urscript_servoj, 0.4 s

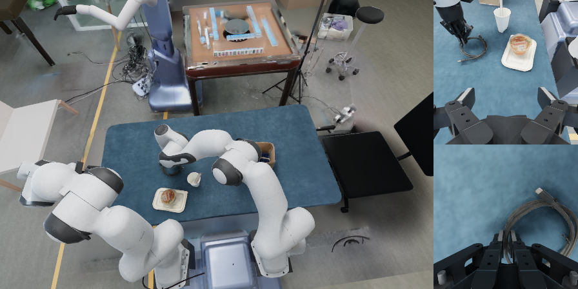R joints 25 49 21 -87 -22 133 118, 528 223 37, 2 0 -100, -95 32 -2, 8. L joints 35 13 20 -116 -29 88 109, 340 527 221, 1 -71 -71, -100 -3 1, 85. Camera -101 -3 1233, 50 -3 -86, -11 -99 -3
servoj([0.4383, 0.8509, 0.3618, -1.5242, -0.3841, 2.3189, 2.0564]) # right
rq_move(231) # right
servoj([0.6086, 0.2339, 0.3418, -2.0250, -0.4979, 1.5431, 1.9008]) # left
rq_move(1) # left

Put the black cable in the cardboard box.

servoj([0.3897, 0.6364, 0.4090, -1.5892, -0.2980, 2.1707, 2.0054]) # right
rq_move(255) # right
rq_move(0) # left
